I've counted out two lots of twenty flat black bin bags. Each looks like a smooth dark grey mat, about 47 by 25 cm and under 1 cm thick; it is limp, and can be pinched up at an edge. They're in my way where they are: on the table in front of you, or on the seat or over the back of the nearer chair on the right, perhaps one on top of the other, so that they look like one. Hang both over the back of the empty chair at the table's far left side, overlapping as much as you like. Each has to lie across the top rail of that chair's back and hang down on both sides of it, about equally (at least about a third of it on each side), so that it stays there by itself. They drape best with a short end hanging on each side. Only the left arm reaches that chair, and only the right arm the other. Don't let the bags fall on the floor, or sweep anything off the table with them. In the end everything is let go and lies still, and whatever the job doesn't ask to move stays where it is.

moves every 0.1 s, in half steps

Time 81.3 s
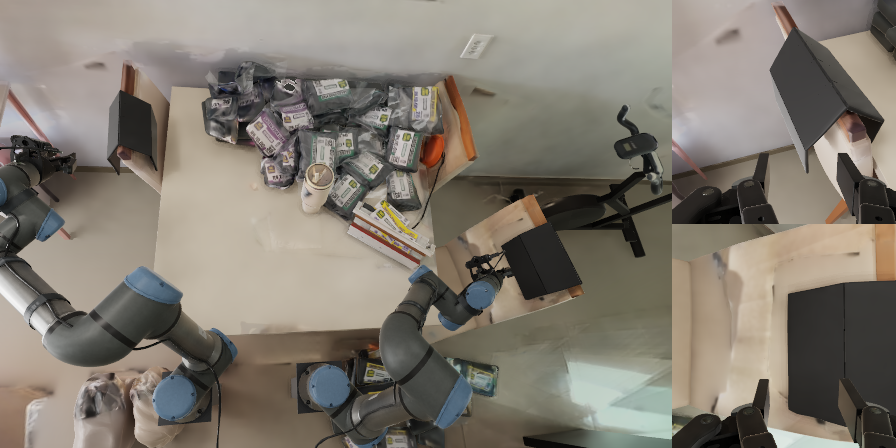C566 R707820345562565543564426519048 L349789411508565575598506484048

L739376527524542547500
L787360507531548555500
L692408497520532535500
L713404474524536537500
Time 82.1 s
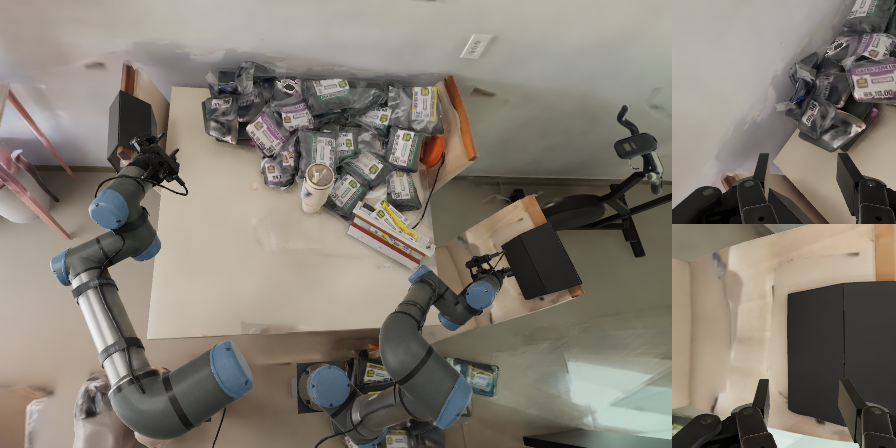C566 R707820345562565543564426519048 L440748401520542589558568455048

L717422394536536538500
L695436377538534534500
L701440343542538536500
L678448360537532532500
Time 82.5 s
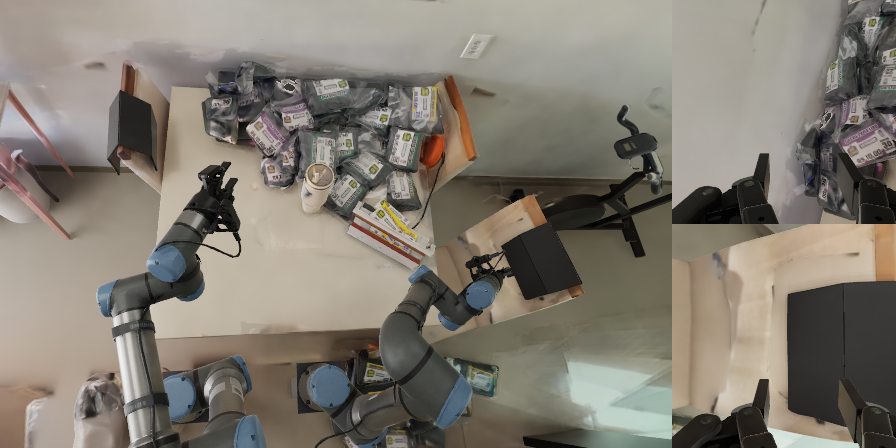C566 R707819345562565543564426519048 L481734375534524591528590466048

L642462357537528528500
L637470340539528526500
L665466288551536532500
L618480322543526524500
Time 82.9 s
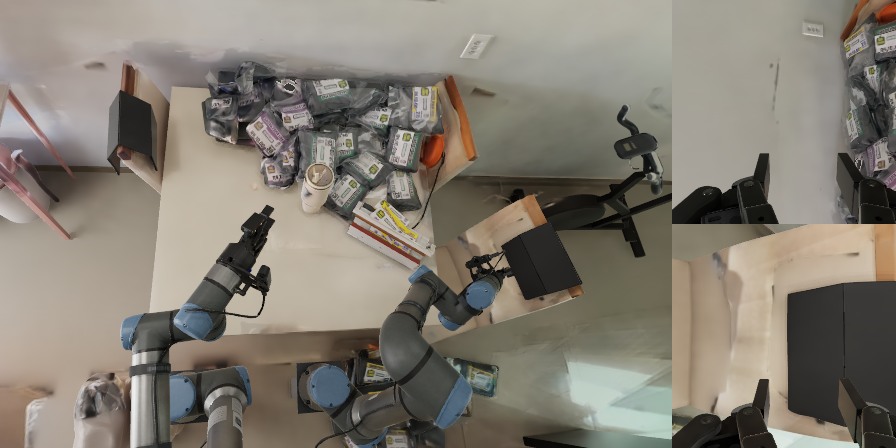C566 R707819345562565543564426519048 L507728344548507587507599488048

L578490364533520517500
L544496416518512509500
L518498465508506504500
L506500494
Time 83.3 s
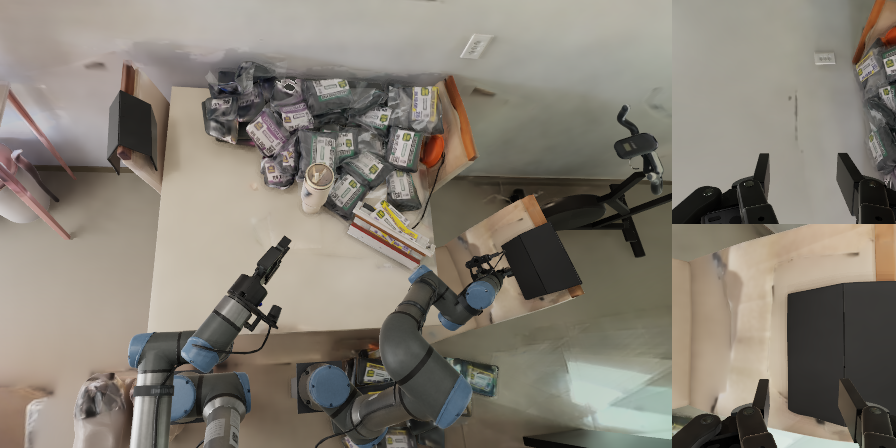C566 R707819345562565543564426519048 L515727330555500584500600500048

hold
L498504502
hold
hold
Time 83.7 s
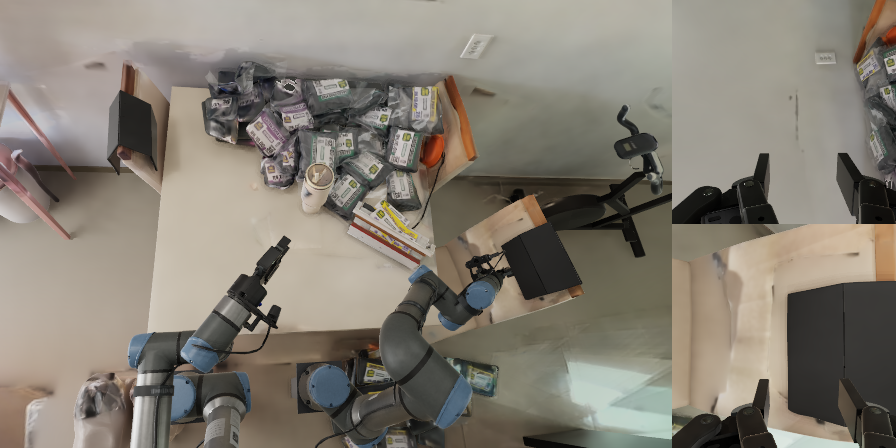C566 R707819345562565543564426519048 L515727330554500584500600500048

hold
hold
R506504508500496500500
R525516525498488498500
R552536548498476496500
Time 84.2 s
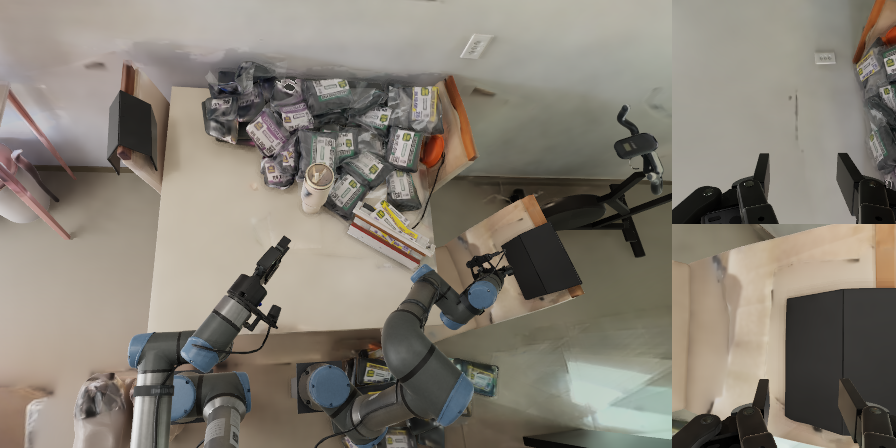C566 R710821348561565546563425523048 L515727330554500584500600500048

R579558562496466492500
R597578570495456488500
R607596567495450484500
R611612559499444478500
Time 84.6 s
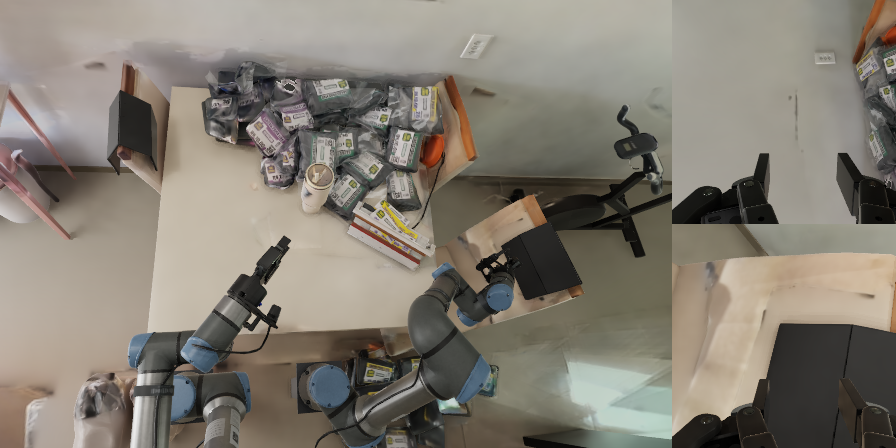C566 R727835360551561561547421540048 L515727330554500584500600500048

R606622541501446474500
R595628522501448472500
R576624505503454472500
R558612493503460474500
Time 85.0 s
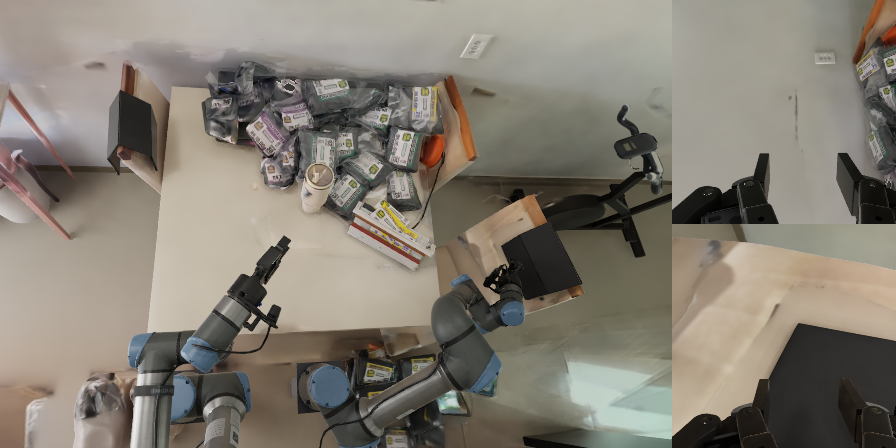C566 R744856364539552576517415550048 L515727330554500584500600500048

R539590486503470478500
R524558489501482486500
R510528492502492494500
R502510498
